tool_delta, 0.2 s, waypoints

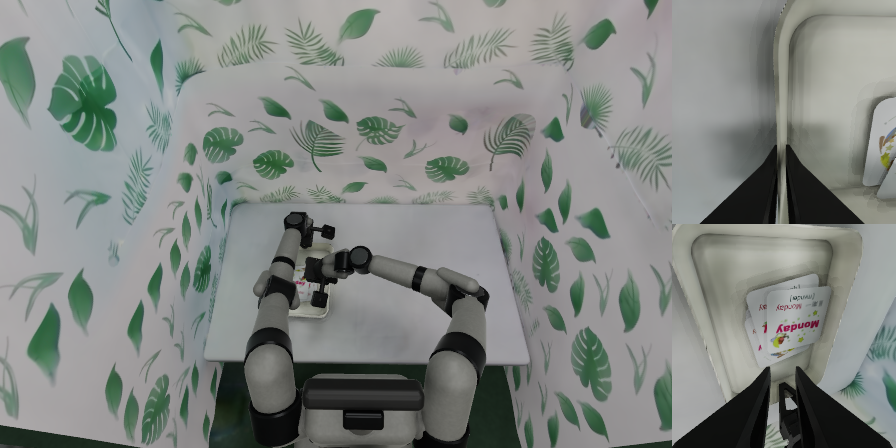R -99 1127 532, -40 90 18, -91 -41 2, 21. L -137 1215 696, 0 100 -5, -7 -5 -100, 5. Camera 1242, -2 84 54, 100 2 0

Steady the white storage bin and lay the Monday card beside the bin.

R499496505512506495506 L502498497500500501495
